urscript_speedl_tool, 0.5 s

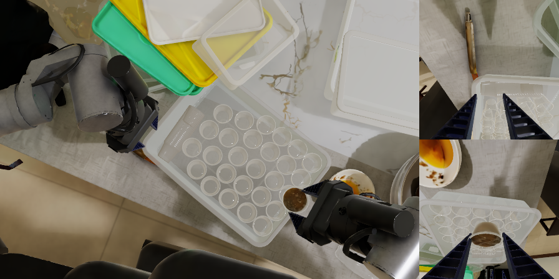R 182 847 0, -27 95 16, -51 0 -86, 50. L -133 870 143, 11 99 -8, 57 0 82, 43. Camera 965, 0 99 15, 100 0 0

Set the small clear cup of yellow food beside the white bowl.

speedl(in_tool([0.212, 0.014, 0.056, 0.20, 0.01, 0.62]), a=5) # right
rq_move(143) # right
speedl(in_tool([0.131, -0.060, 0.029, 0.00, 0.18, 0.07]), a=5) # left
rq_move(171) # left
